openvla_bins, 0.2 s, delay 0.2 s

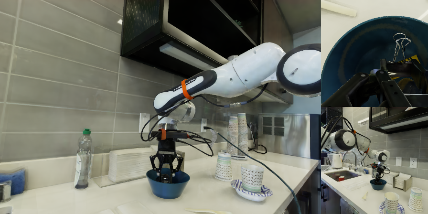R 20 284 603, -4 91 -41, -100 -4 2, 32. Camera 287, 7 -99 8

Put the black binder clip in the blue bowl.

129 128 128 128 128 128 1
